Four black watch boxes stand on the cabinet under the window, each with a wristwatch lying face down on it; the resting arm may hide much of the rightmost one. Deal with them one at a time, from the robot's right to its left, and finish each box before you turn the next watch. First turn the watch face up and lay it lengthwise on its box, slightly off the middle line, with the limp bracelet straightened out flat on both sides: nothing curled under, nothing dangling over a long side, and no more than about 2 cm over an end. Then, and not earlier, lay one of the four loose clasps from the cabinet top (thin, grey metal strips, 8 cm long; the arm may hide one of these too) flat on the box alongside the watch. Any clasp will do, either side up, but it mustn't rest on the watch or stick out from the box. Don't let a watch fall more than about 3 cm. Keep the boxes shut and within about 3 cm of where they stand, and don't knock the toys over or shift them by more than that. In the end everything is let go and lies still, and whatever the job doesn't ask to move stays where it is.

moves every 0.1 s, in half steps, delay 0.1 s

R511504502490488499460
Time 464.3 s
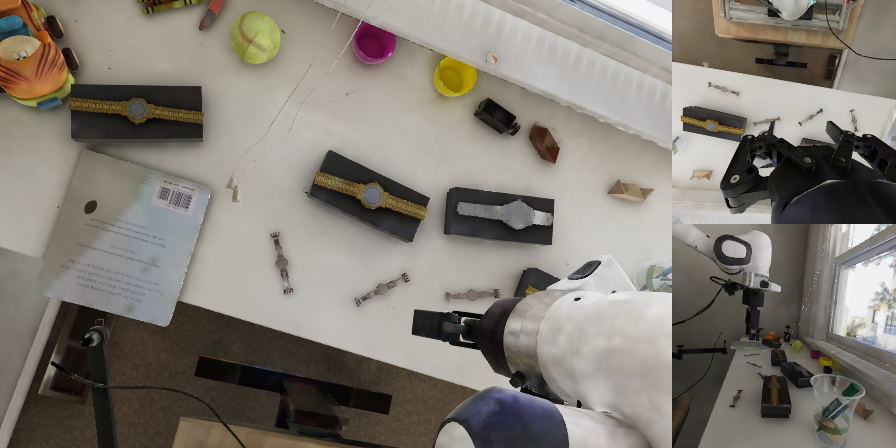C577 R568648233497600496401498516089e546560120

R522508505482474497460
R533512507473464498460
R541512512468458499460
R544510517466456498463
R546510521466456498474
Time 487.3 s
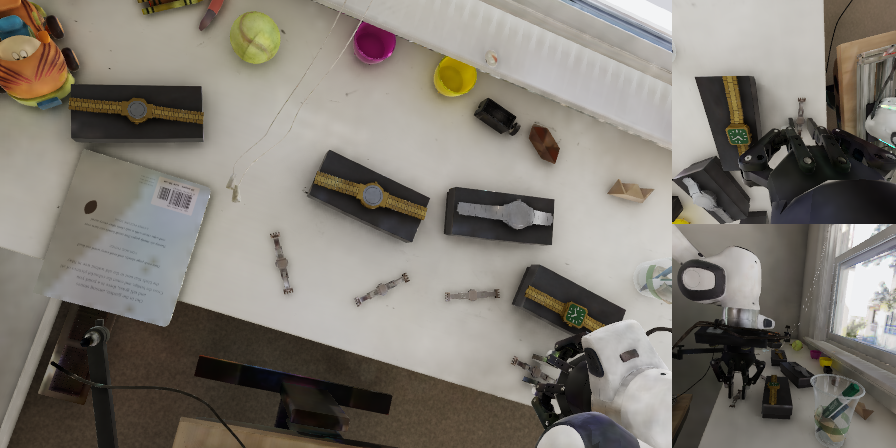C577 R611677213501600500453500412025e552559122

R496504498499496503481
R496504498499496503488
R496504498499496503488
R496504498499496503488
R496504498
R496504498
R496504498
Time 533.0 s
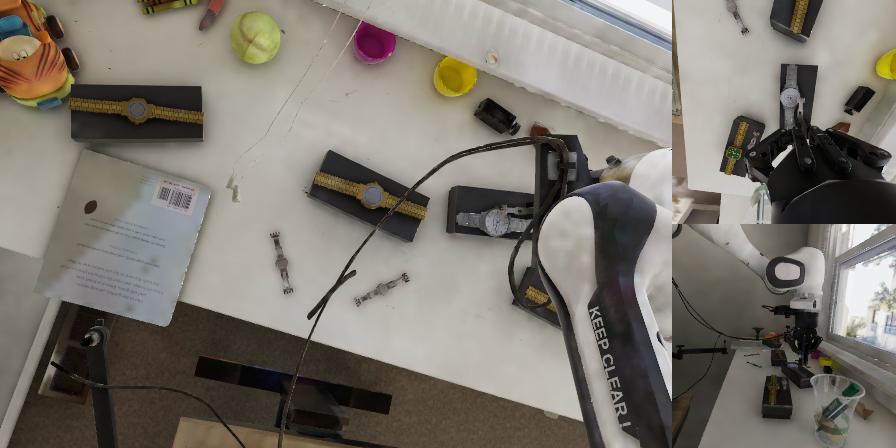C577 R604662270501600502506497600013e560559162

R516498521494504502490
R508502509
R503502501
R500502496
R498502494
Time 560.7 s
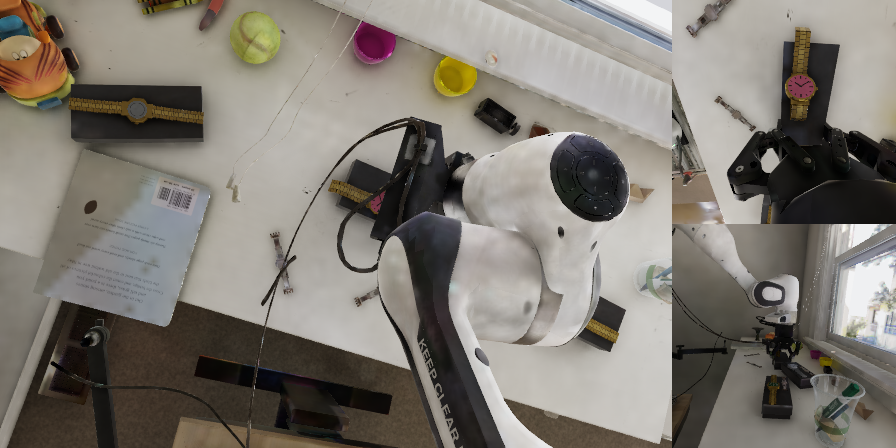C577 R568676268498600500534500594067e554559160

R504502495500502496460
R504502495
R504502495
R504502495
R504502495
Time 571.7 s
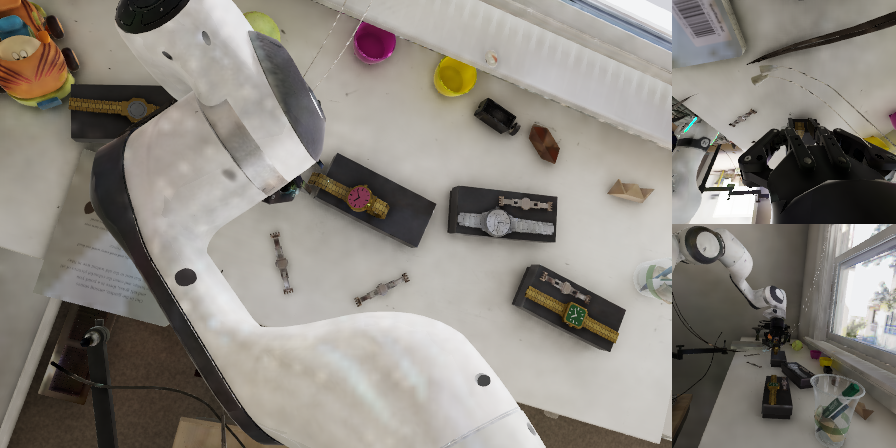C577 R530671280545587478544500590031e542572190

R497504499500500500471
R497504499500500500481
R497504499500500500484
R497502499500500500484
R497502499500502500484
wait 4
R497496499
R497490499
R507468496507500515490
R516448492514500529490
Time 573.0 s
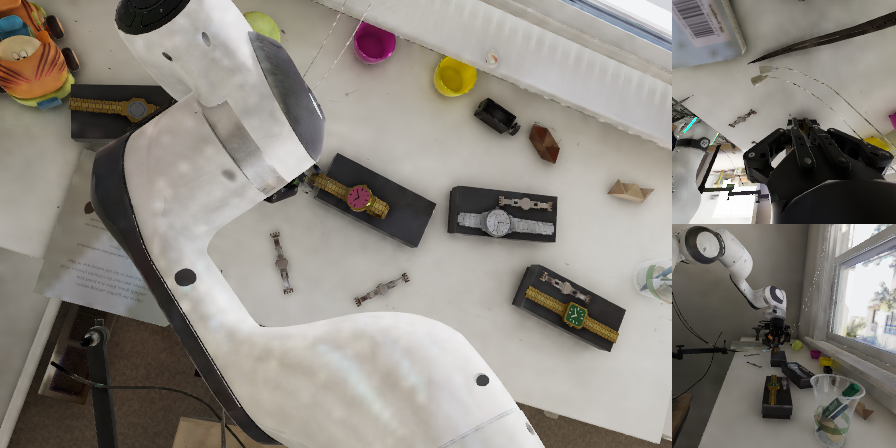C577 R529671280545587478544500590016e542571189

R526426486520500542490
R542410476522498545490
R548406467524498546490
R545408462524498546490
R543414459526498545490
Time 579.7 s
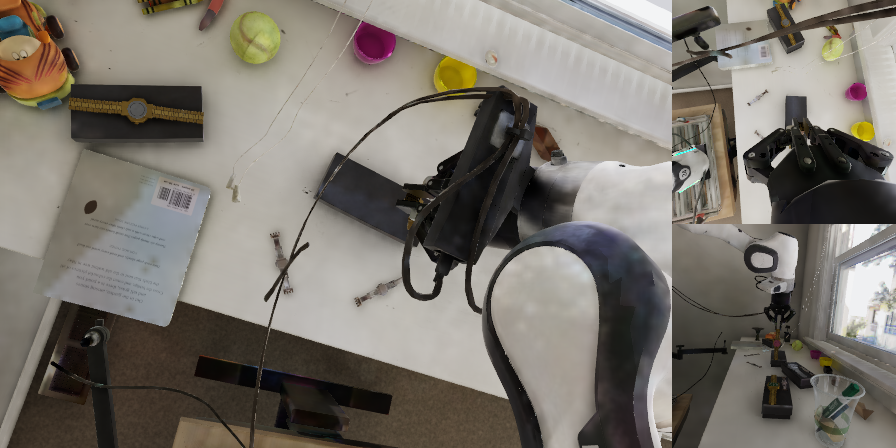C577 R550641270463591517542500591016e551556143

R451552524
R453552523
R455554522
R458558520
R460562518
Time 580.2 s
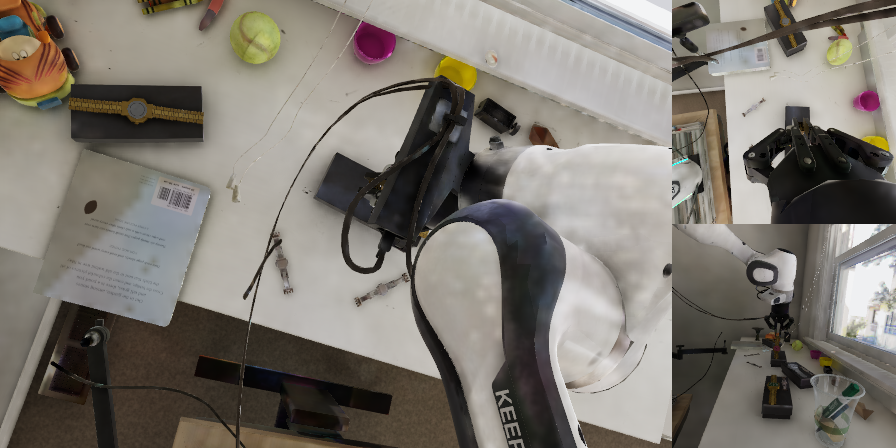C577 R542650274463591517542500591016e551557149

R461562517
R465556515
R473546513
R478538509
R484532508
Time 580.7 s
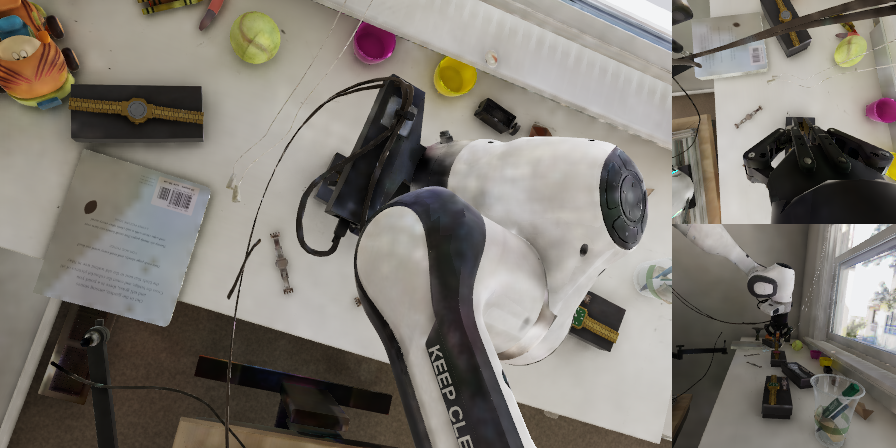C577 R536660278463591517542500591016e551557155

R484528505
R486522504
R488522503
R489522502
R489522502
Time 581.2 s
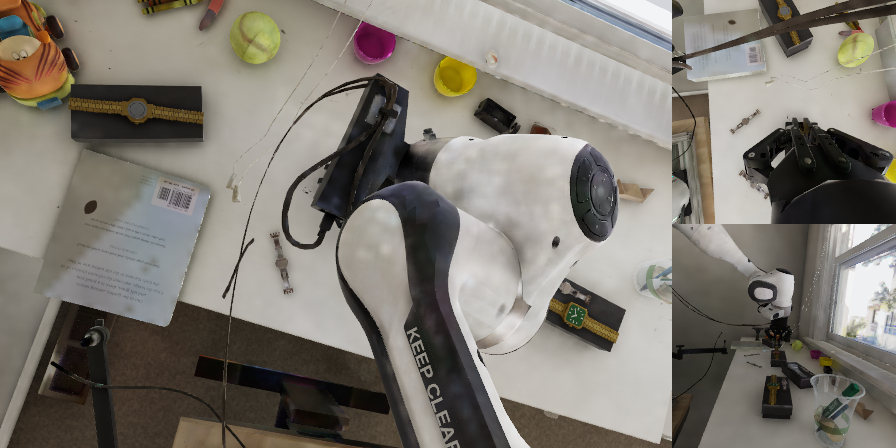C577 R534663279463591517542501591016e551558158

R489524502
R491518501
R493514500
R494508499
R494506499
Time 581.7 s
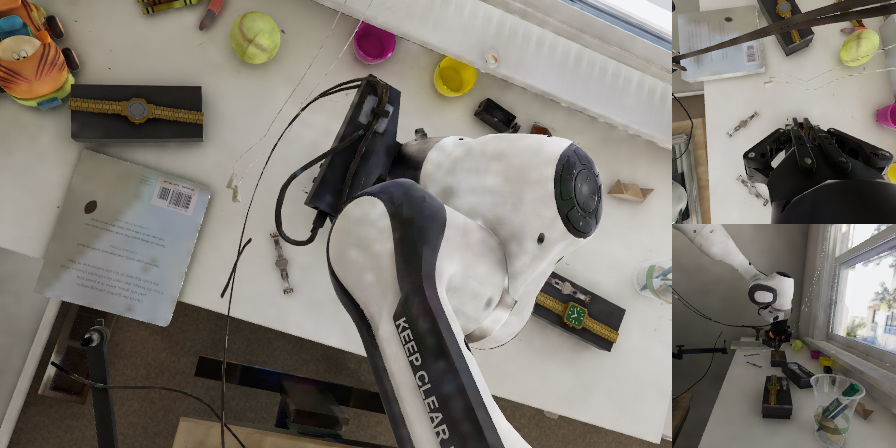C577 R533666280463591517543501590016e551558159

R495504496
R497502495
R498500497
hold
R502498496
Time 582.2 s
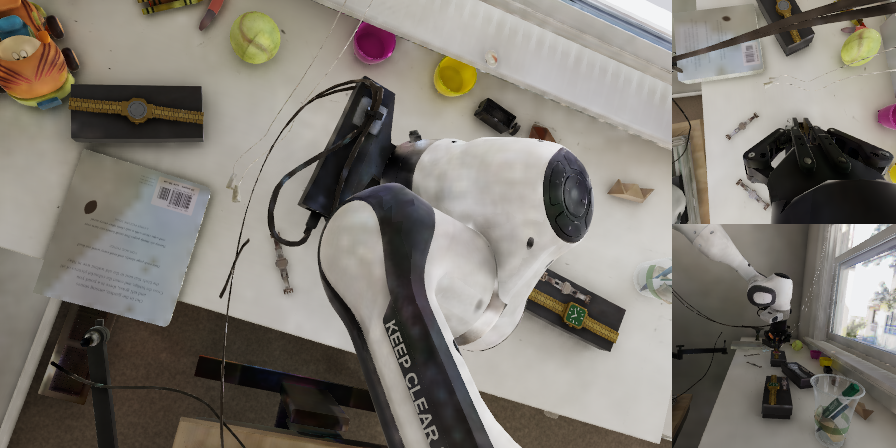C577 R532667280464591518543500590016e551558159

R502498496
R502498496
R502498496
R502498496
R502498496
R502498499
R502498499
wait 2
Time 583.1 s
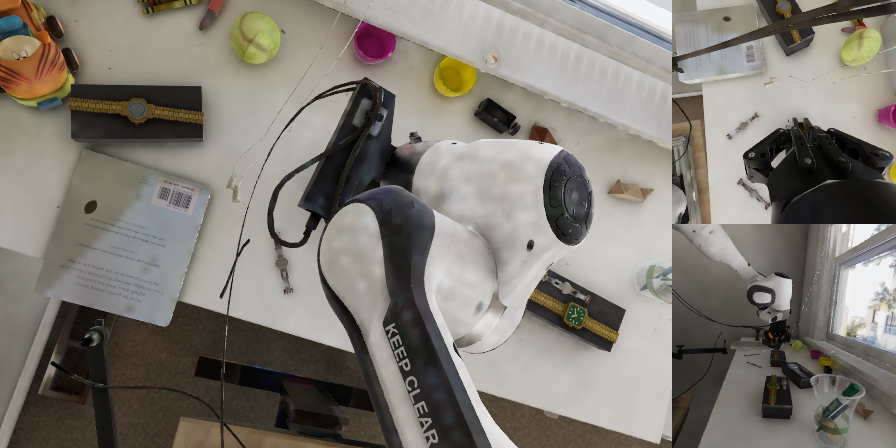C577 R532667279464592518544500590016e551558159

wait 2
R500500500500500500516
R500500500500500500516
R500500500500500500516
R500500500500500500508
hold
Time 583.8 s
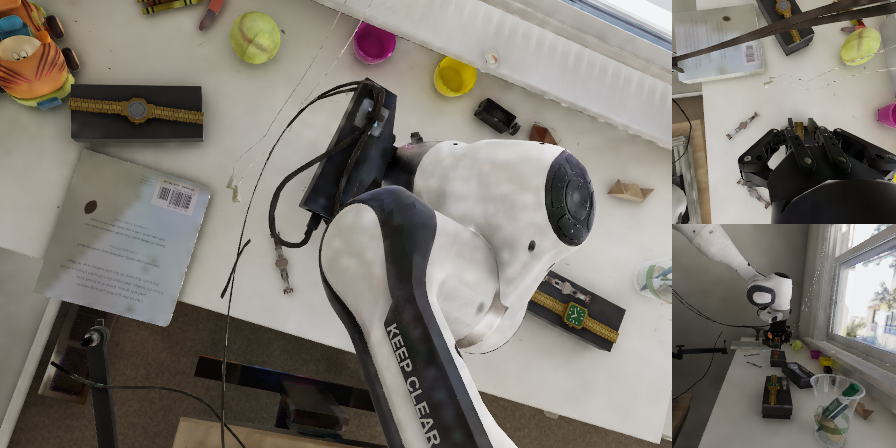C577 R532667279464592518544500590033e551558158

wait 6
R508480486498490497500
R516462473496482493500
R528458451494468487500
R540460437493456481500
R549470429493450478500
R553482424494446475500
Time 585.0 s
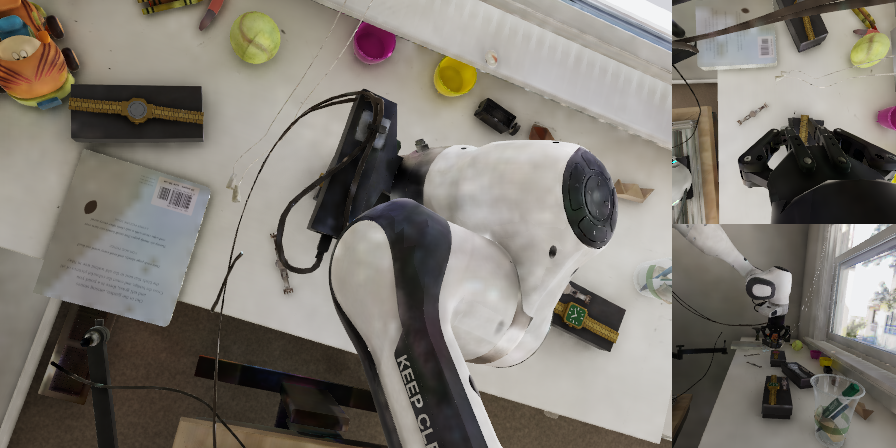C577 R534662273467594512532500595033e551557154

R555492423494446475500
R557498419496446474500
R557504419496446474500
R558506416498446475500
R557512419500446474500
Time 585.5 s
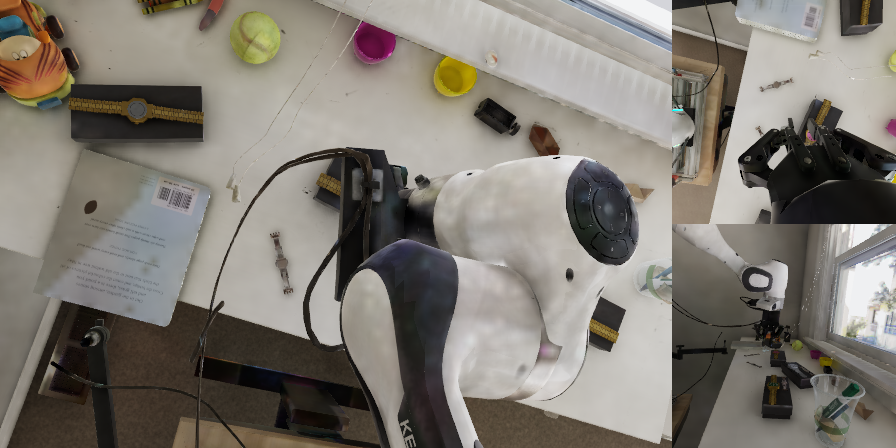C577 R542660261478598502503499600033e550557146

R557518419500446474500
R555528423502446473500
R552534429503448475500
R540528451504460481500
R534532467505468485500
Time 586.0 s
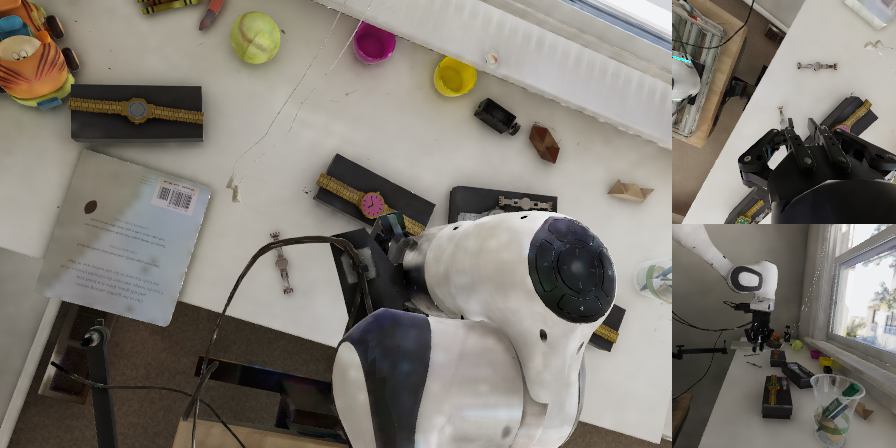C577 R549665248492600498474500596033e550557137

R528532477506472487500
R525532484506474487500
R525530487504478488500
R519520493504482491500
R515516498502486492500
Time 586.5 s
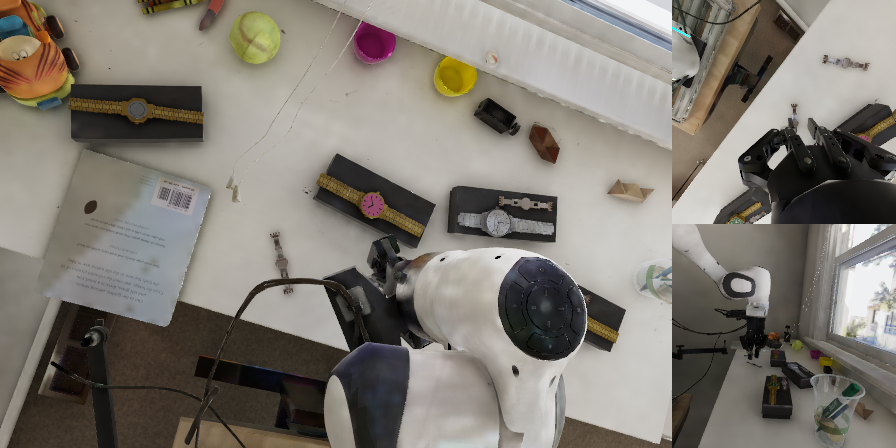C577 R552671243497600499463500593033e549557134

R513514501503488493500
R514514503503490493500
R512512504503490493500
R513514506501490494500
R511516507501490494500
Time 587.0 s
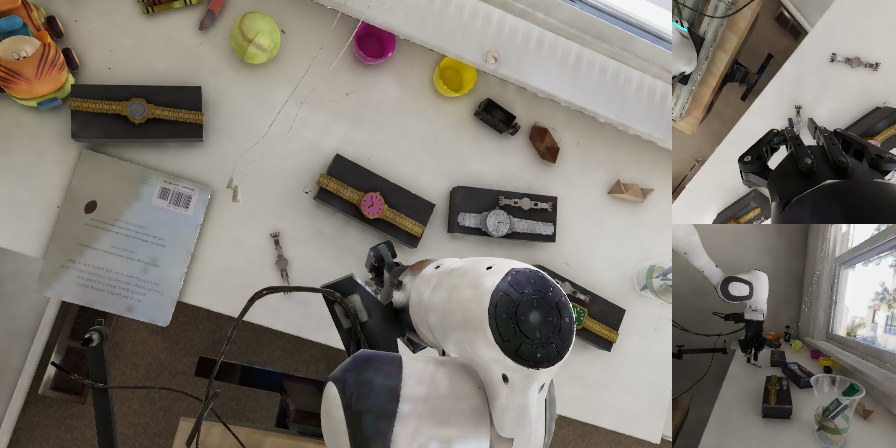C577 R552674242497600500461499592033e549557134

R511512507500492493500
R513510509500492493500
R511506510498492494500
R511506510500492496500
R511506510500492496500
R511506510500492496500
R511504510500492496500
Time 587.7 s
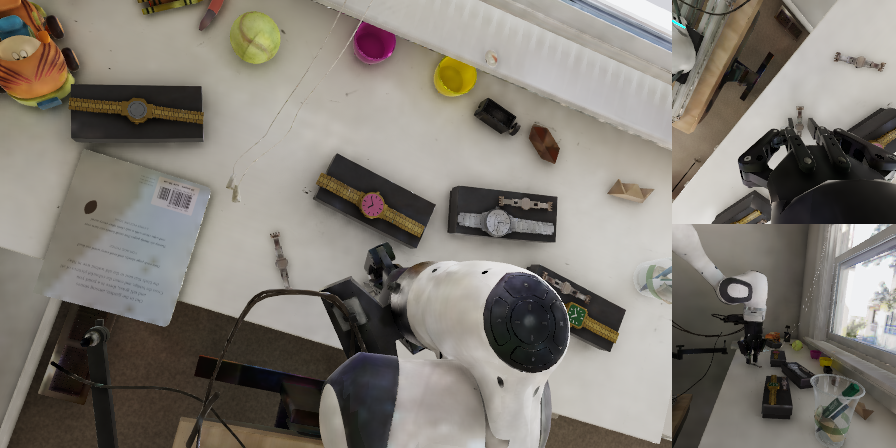C577 R552675242498600500460499592033e549557134

R508502509500494496500
R507500507
R504498507
R503496505
R502496503
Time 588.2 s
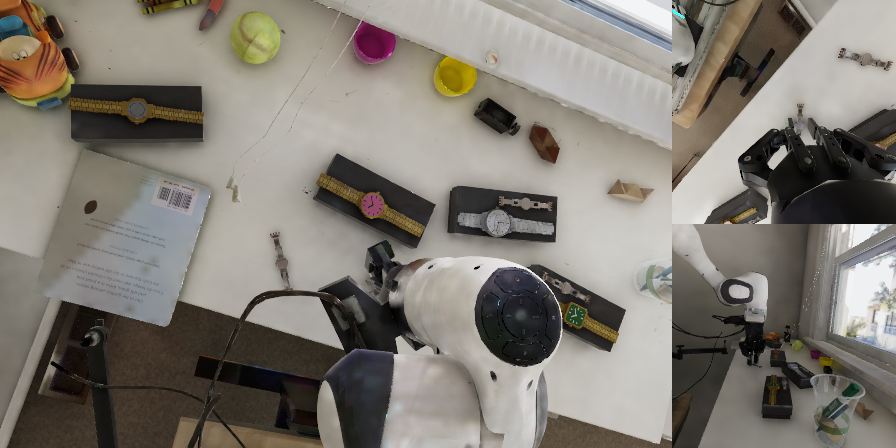C577 R553676242500600500457500590033e549557135

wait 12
R498506497
R498512494
R498514494
R500514496
R498510497500502500468
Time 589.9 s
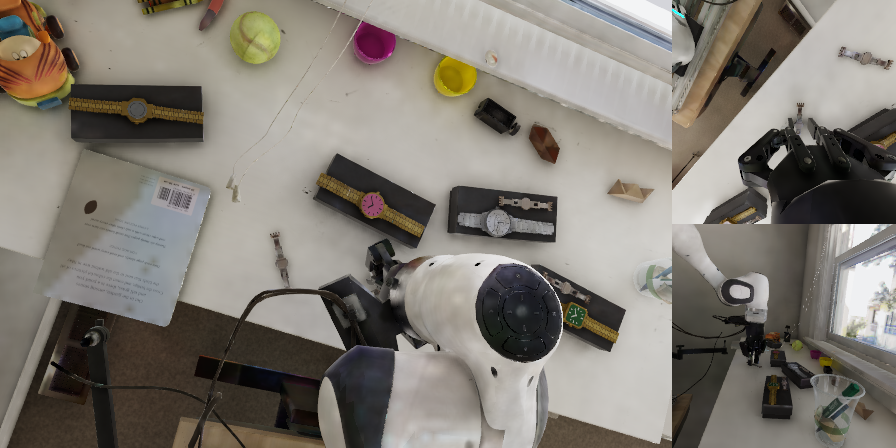C577 R554677243500600500457500590033e549557136

R499508498502502499468
R499508498500502500470
R501510497500502500481
R501510497500502500488
R501510497500502500488
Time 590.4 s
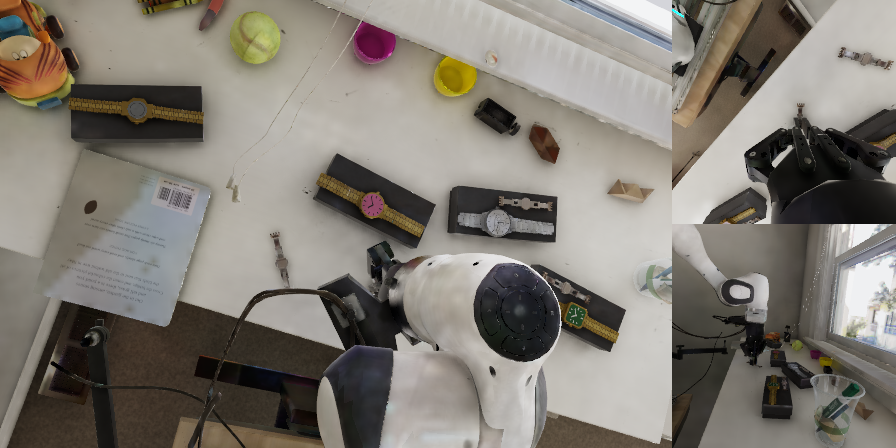C577 R553677243500600500457500590012e549557136

R501510497500502500488
R501510497
R501510497
R501510497
R501510497
R499480506500512500490
R498450515500520500490
R493426530500534500490
R489404547500542500490
R485400562503548501490
R482406568501552502490
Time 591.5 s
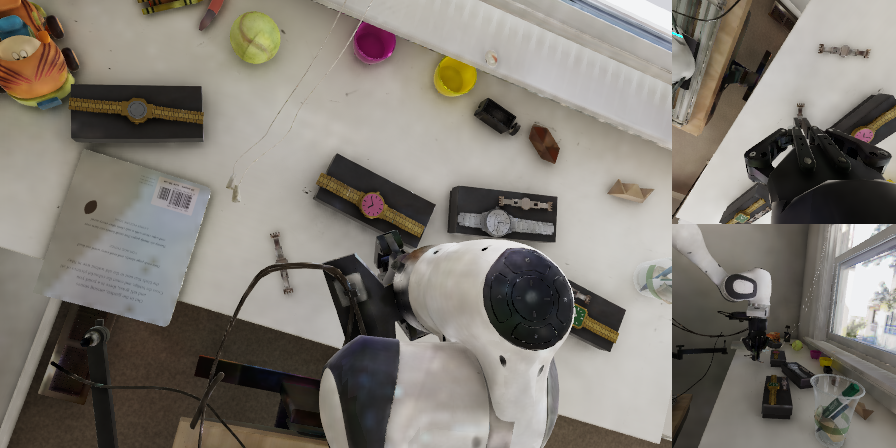C577 R553672245501600499469501595012e548557136

R480426577501554502490
R476444586499554503490
R474466597498554504490
R474480604496554505490
R475490610496554505490
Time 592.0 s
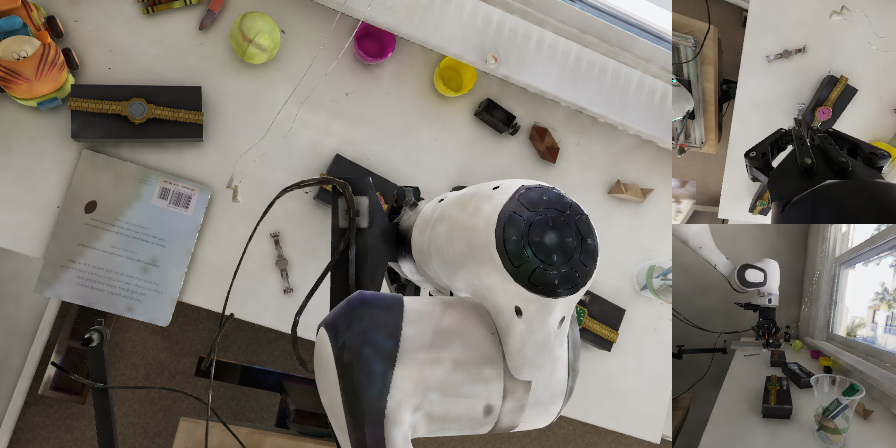C577 R550660259501600502505498600012e548557143

R476494612495552503490
R483494586497538502490
R485494578497534502490
R486494568497532502490
R487490562498530501490
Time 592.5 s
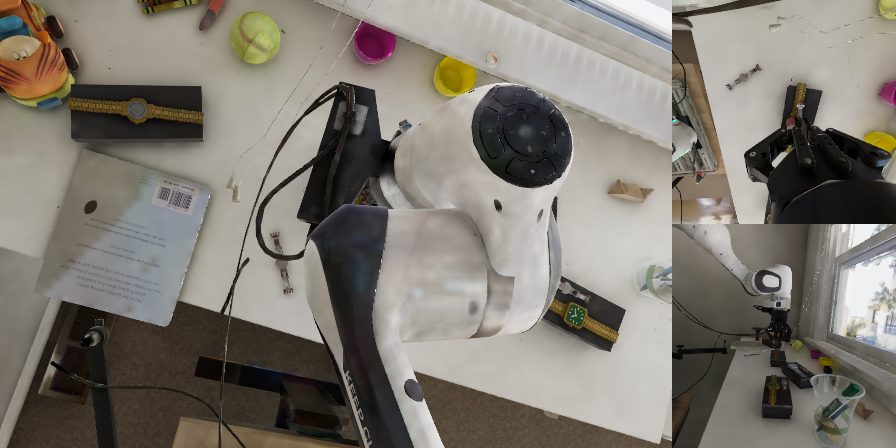C577 R547663274500600501532499595012e550558159

R488488555497524499490
R491496539497516499490
R493500523498508501490
R495502515
R498500508
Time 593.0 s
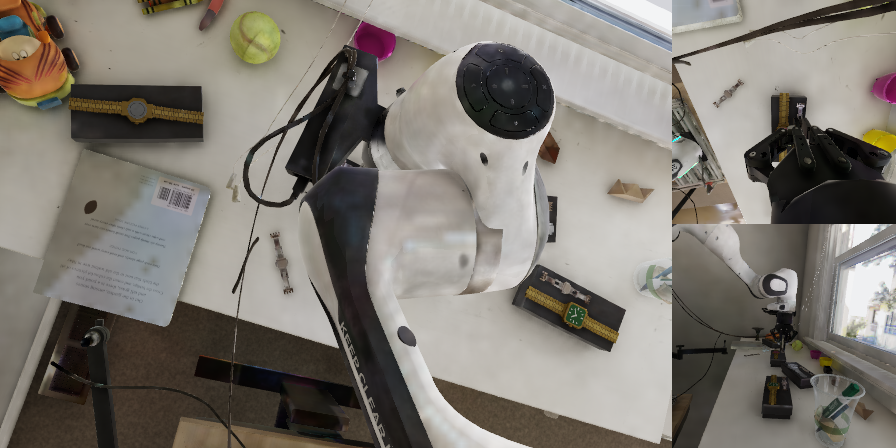C577 R546665280500600500543500590012e551560166

R498498508
R500496507
R500498507
R502502506
R502498506
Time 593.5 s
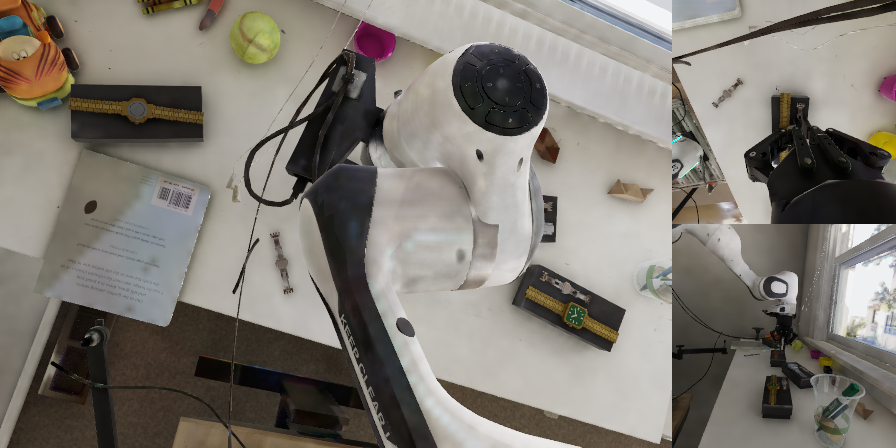C577 R546668279500600498543502590012e552560167

R500496507
R500494507
R500494507
R500494507
R500494507
R499494506
R499494503
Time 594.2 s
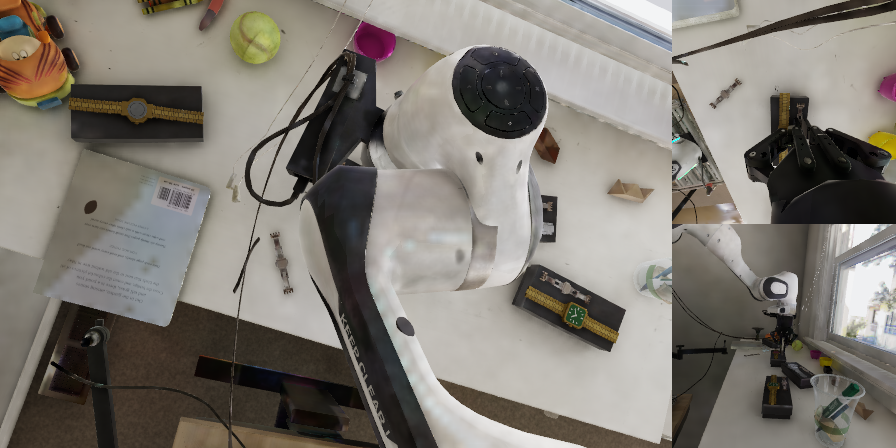C577 R547668280500600499543501590012e552560167

R498494501
R500494500
R499494498
R499494498
R499494498
R499494498
R499496498
hold
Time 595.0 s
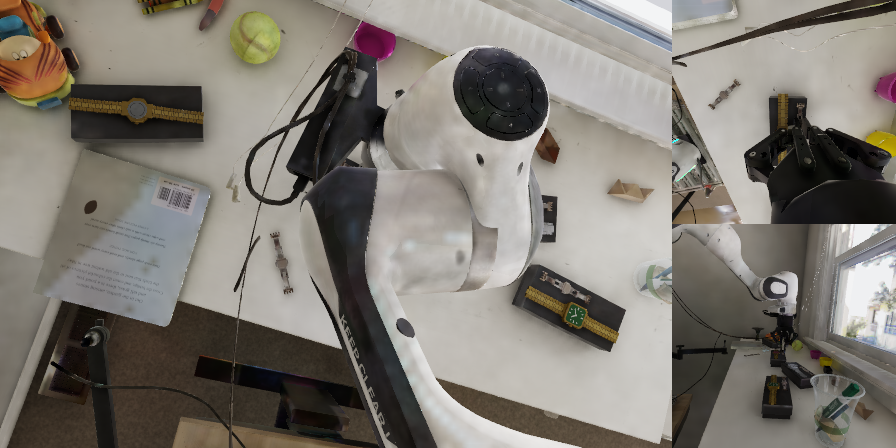C577 R547667280500600500543500590012e552560167

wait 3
R500488496
R498476494
R501478497499502498490
R500482500
R501496497
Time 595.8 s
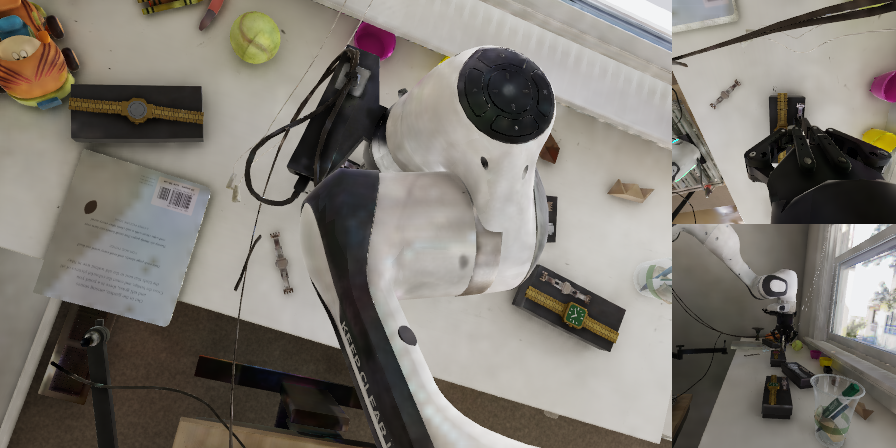C577 R547665281500600502544499590012e551560166

R501506494
R503510493
R504514491
R505518492
R504514495
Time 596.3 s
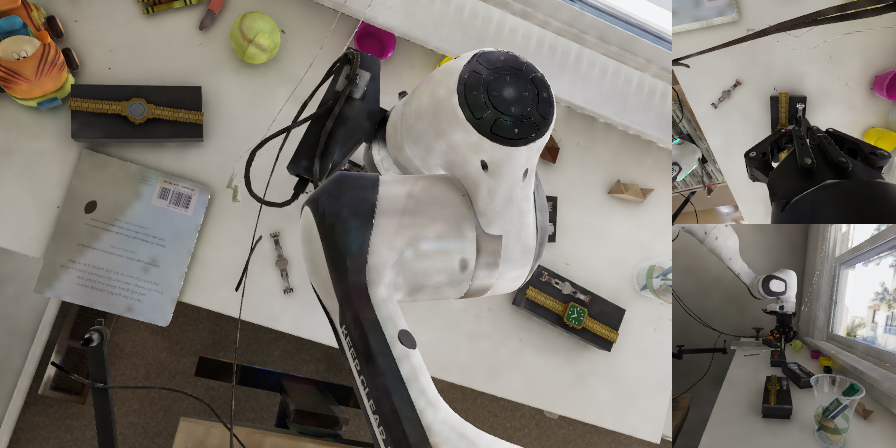C577 R547666280500600501544499590012e551560166

R504510500
R504506502
R503504505
R503504505
R503504505
R503504505
R503504505
R503504505
R502502503
R500500504
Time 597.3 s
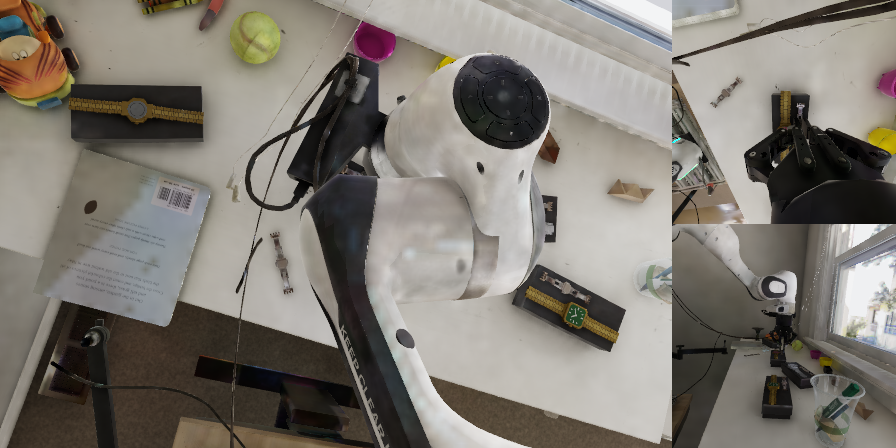C577 R547667279501600500544500590012e551560166

hold
hold
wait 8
R497504499
R498506501
R498506501498500501514
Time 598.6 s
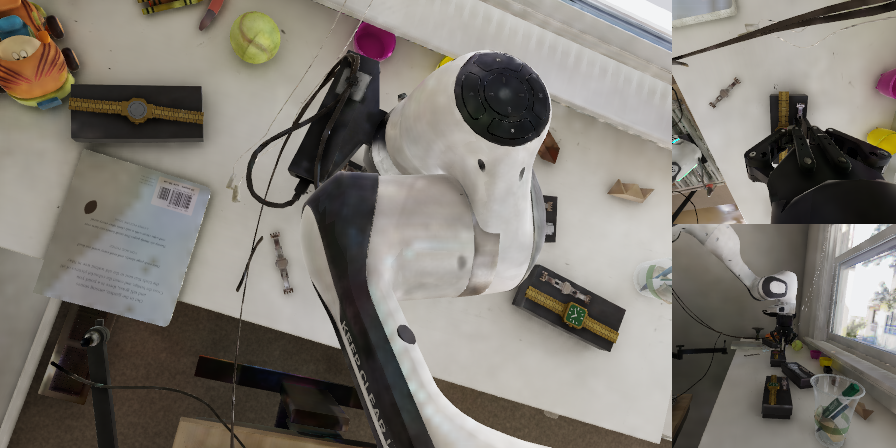C577 R547667280501600500544500590012e551560166

R498504501500500500510
R498502501500500500510
hold
hold
hold
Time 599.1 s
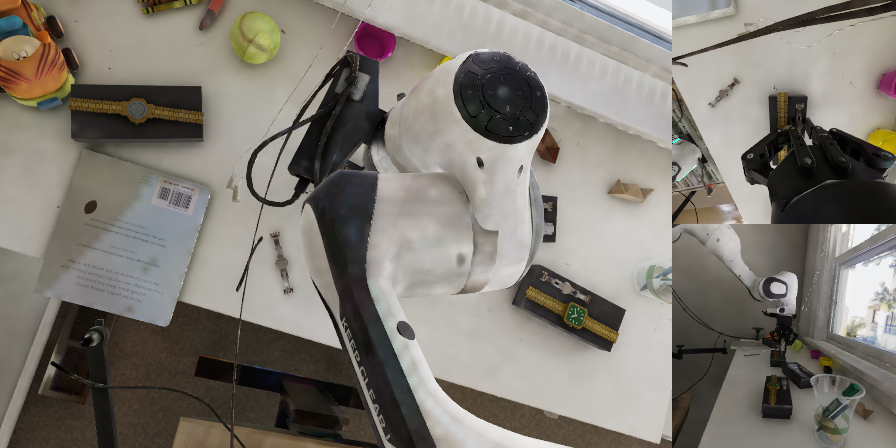C577 R547668280500600500544500590022e552560167

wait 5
R486474504504498510500
R475446509509494518500
R451440517513488532500
R432440517517482541500
R422456519520478547500
R417470519521476548500
R414482521519476549506
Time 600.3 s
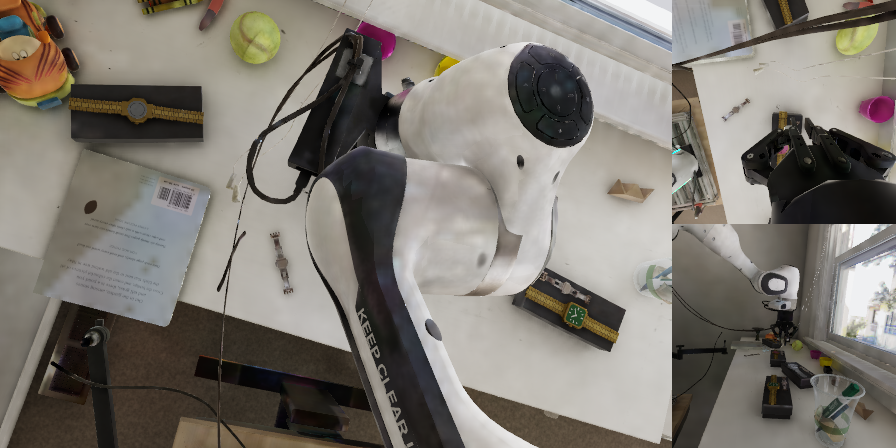C577 R537660284481598507538501592022e551560165

R412492522518476550506
R412498525517478549505
R409502529517478549500
R408502534516478551500
R408498537516478551500
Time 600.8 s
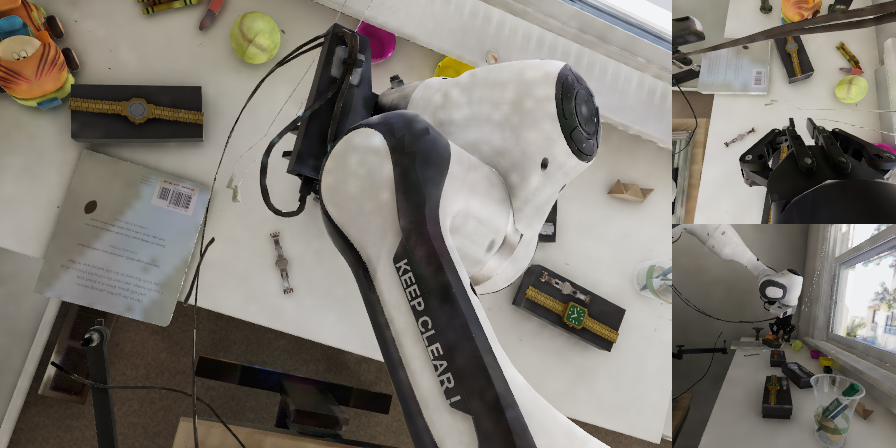C577 R520659288452587511526502597028e552561168

R434496530512482537500
R437496528509482537500
R437492523506484536500
R437490523507484538500
R454490517507488529500
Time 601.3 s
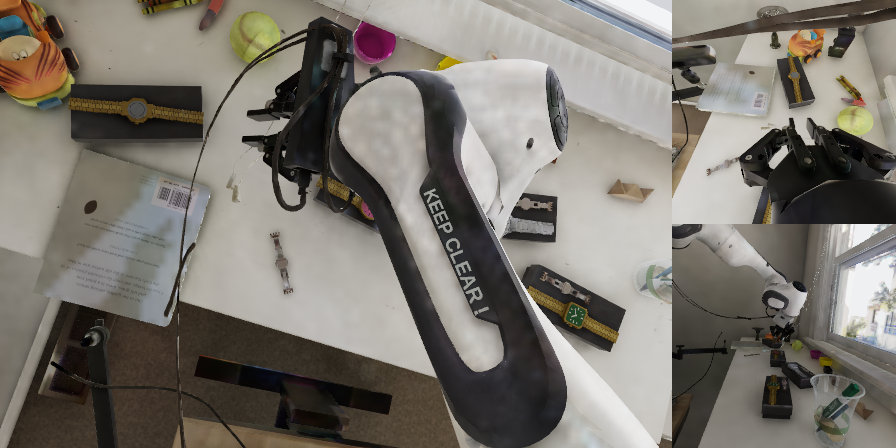C577 R509660292435575511517501598028e553563175

R463492516505488527500
R466492514504490526500
R468490513504490526500
R473492513505492523500
R474490512504492521500
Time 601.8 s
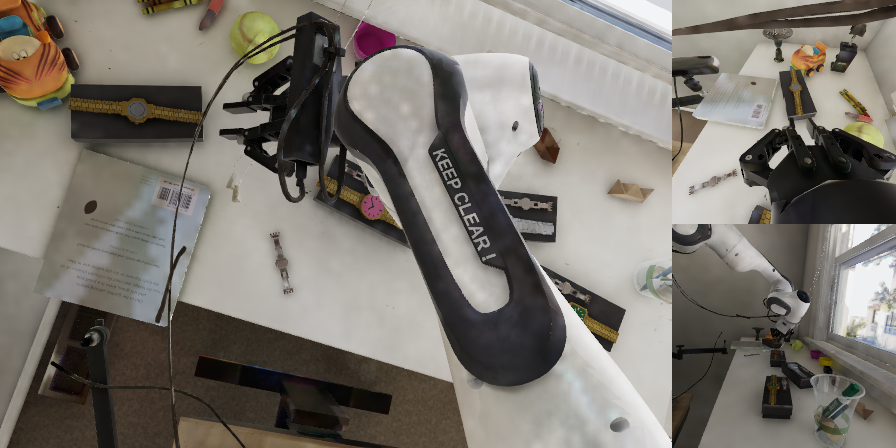C577 R502662295426566508512501599028e554566181

R476490511504494521500
R476488511504494521500
R479488511506494520500
R484486508506494517500
R490484506504496514500
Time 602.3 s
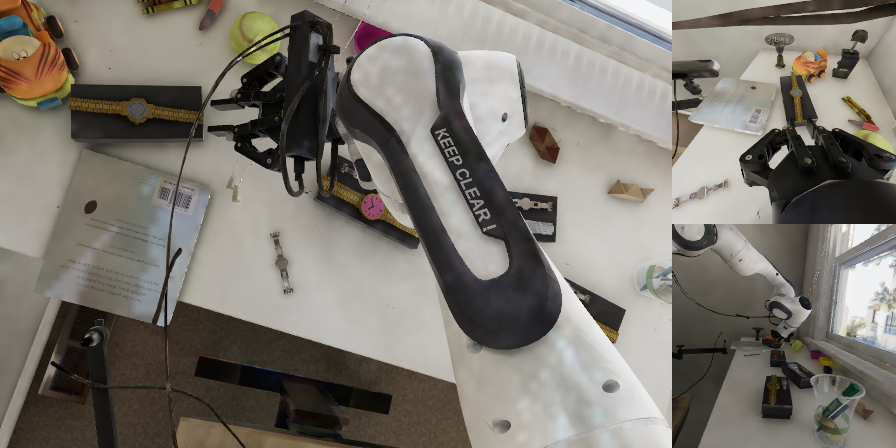C577 R499663296421561505508502600028e555569185

R493482504503498512500
R495480503505498511500
R495480503505498511500
R495480503505498511500
R497484502503498508500
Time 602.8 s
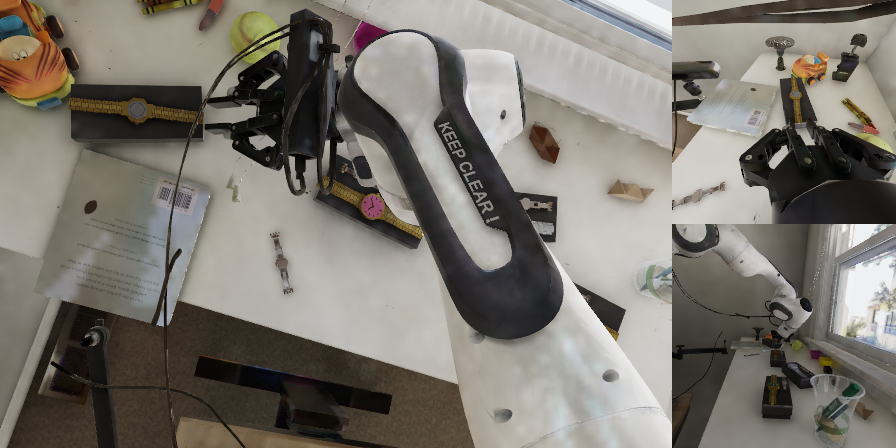C577 R498663296419558505507501600028e555569186

R498492501
hold
hold
hold
hold
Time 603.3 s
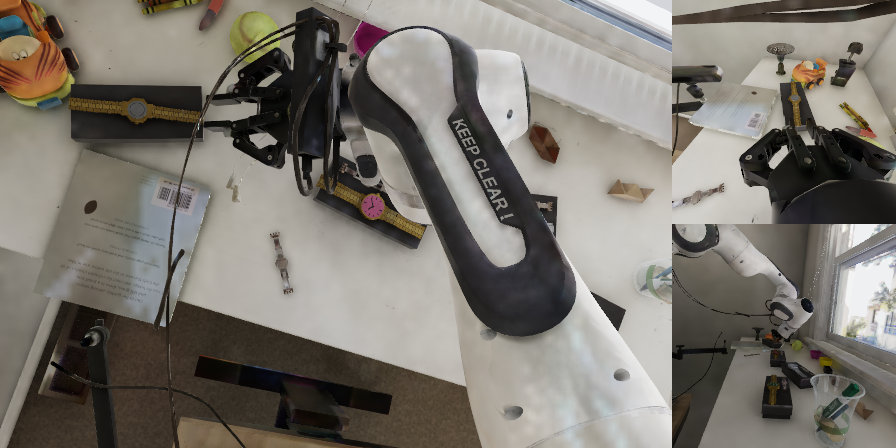C577 R497661297417556505506500600028e556569186

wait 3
R485502502
R467504504
R467504504
R464512506
R466516510
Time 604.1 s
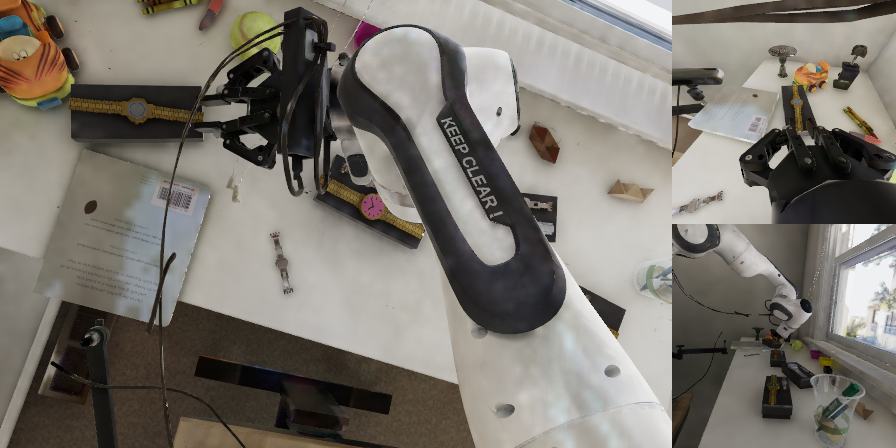C577 R494661296417555504505500600028e555570187

R471518511
R481522512
R490524511
R498520511
R500520512
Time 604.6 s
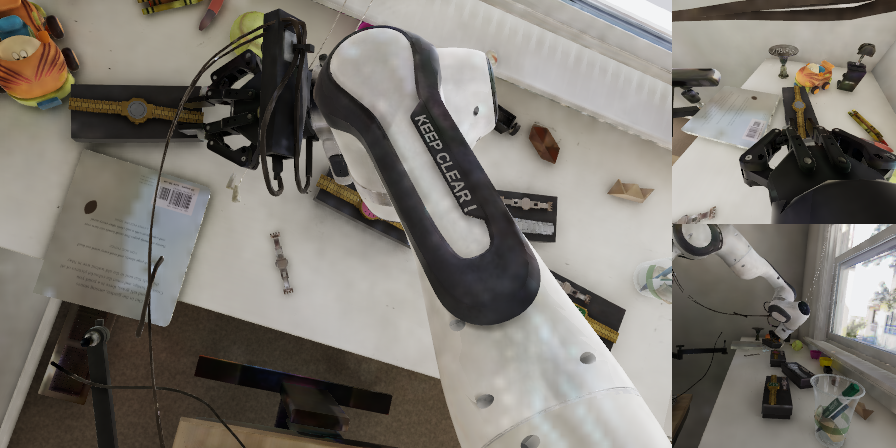C577 R490663296416555503504501600028e555571188

R502520511
R502520511
R501520509
R501520509
R501518509
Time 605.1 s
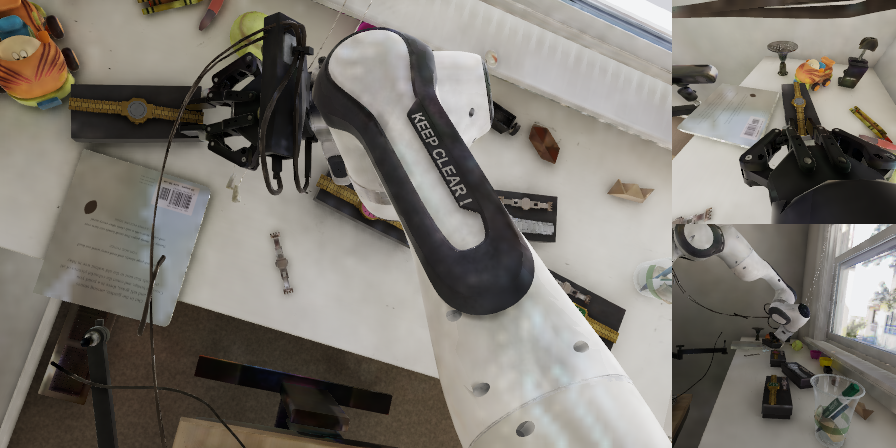C577 R490666296416555503505502600028e555572190

R501514509
R500514507
R500514507
R500514507
R502514506
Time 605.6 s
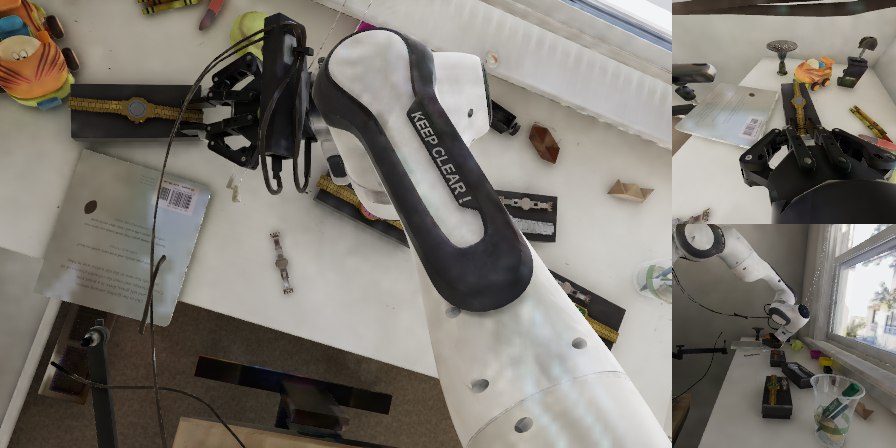C577 R490666297416555504505501600028e555572190

R501514502
R502512499
R502512499
R502512499
R503512498
R503512498
R503506498
R503500498
R503500498499500498472
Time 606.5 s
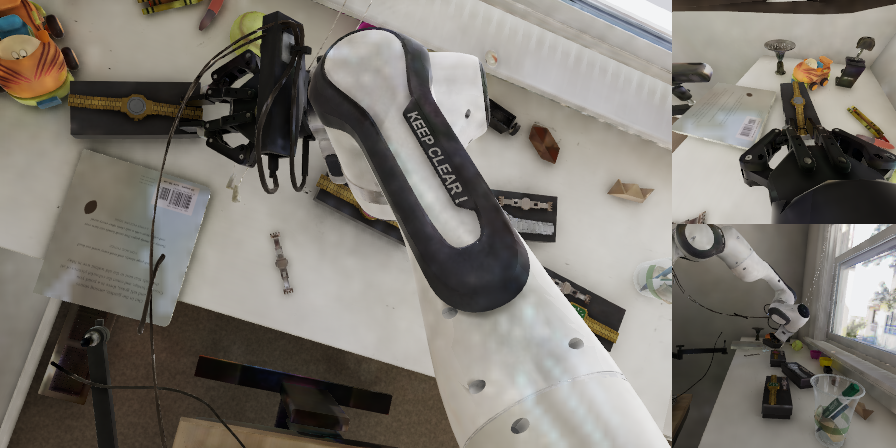C577 R490666298417555505506500600028e555572190

R503500498499500498472
R502500496499500498475
R502502496499500498485
R502502496499500498487
R502502496499500498487
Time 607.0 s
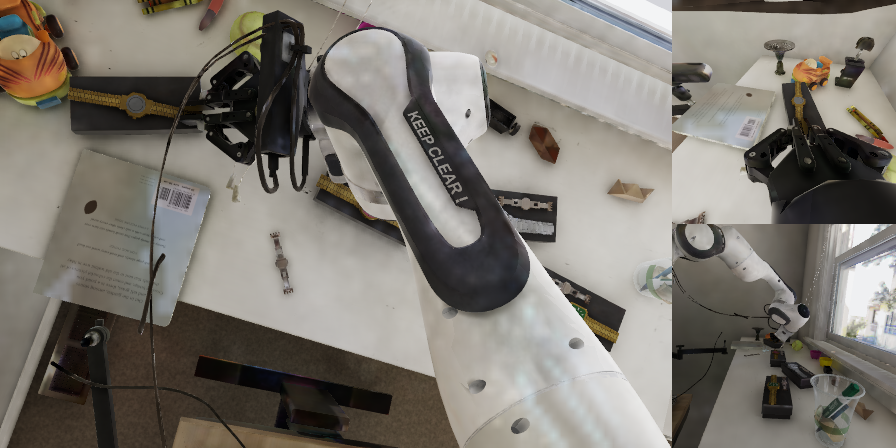C577 R490666298417555505506500600014e554572190

R502500496499500498487
R502500496
R502500496
R502500496
R502500496
R502494496
R502486496
R497456495498498489490
R492424495499496479490
R487394494497494466490
R482374495497494454490
R500378493498494449490
R520390490497494447490
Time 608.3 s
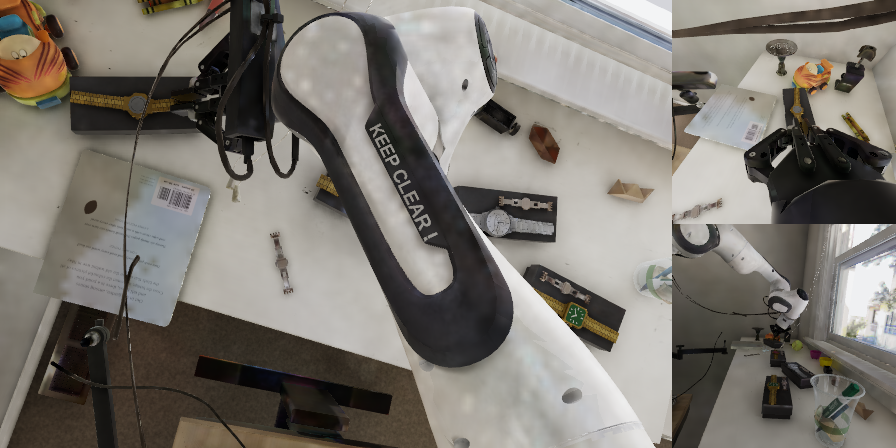C577 R488656298427569503503499600014e551569185

R552416489495494451490
R572438490494494457490
R576456492494494464490
R568468492493496471490
R556472491494496475490
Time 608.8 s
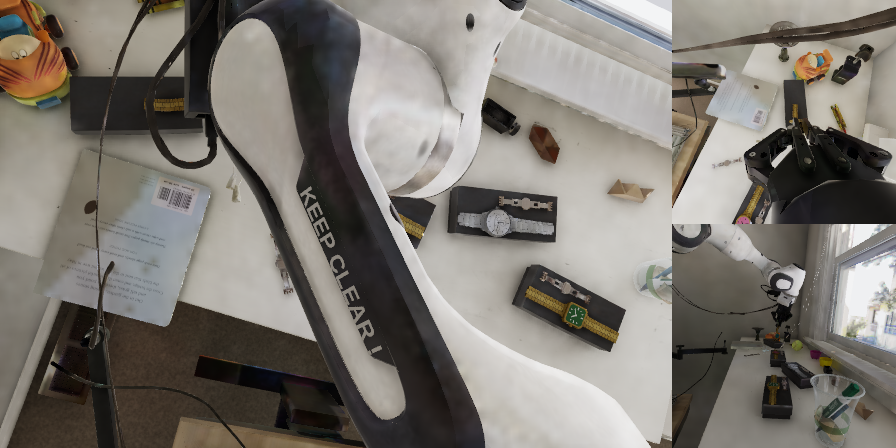C577 R495643298450586502498497600014e549566180

R545476488494498480490
R536476486494498483490
R532478487493498485490
R529478486493500485490
R529478486494500487490
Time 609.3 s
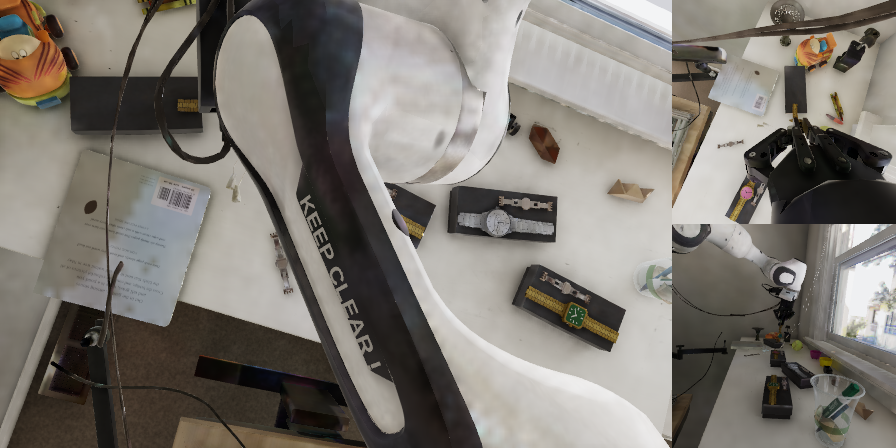C577 R502641299459591501496497600014e549566180

R527478487494500487490
R526478486495500489490
R522480486495500492490
R516482485494500494490
R514484484494500494490
